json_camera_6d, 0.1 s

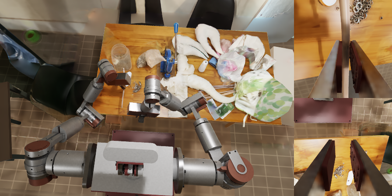R -45 97 1053, -22 31 92, -97 -11 -20, 17. L -155 -74 1258, 24 34 91, 97 -1 -25, 7. Camera 1312, 0 -32 -95
{"right": {"position": [-0.045, 0.097, 1.053], "rotation": [-0.041, 0.943, -0.332, -0.974, -0.113, -0.199], "gripper": 0.017}, "left": {"position": [-0.155, -0.074, 1.258], "rotation": [0.080, -0.940, 0.332, 0.968, -0.006, -0.251], "gripper": 0.007}}

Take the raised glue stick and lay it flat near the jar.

{"right": {"position": [-0.045, 0.097, 1.053], "rotation": [-0.042, 0.943, -0.331, -0.974, -0.113, -0.198], "gripper": 0.016}, "left": {"position": [-0.225, -0.071, 1.311], "rotation": [0.053, -0.942, 0.332, 0.975, -0.022, -0.219], "gripper": 0.000}}
